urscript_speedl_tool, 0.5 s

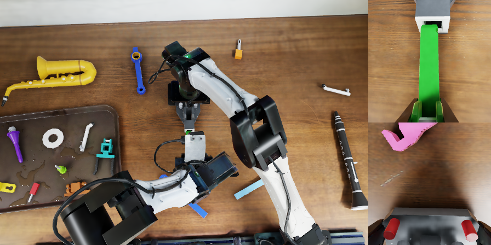R 12 872 408, 0 100 6, 100 0 4, 77. L 19 866 230, -9 77 63, 100 5 8, 18. Camera 890, 0 93 36, 100 0 0

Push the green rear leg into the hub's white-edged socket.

speedl(in_tool([0.001, 0.001, 0.000, 0.00, 0.00, 0.00]), a=5) # right
rq_move(79) # right
speedl(in_tool([0.002, 0.004, -0.004, -0.01, 0.00, -0.02]), a=5) # left
rq_move(240) # left
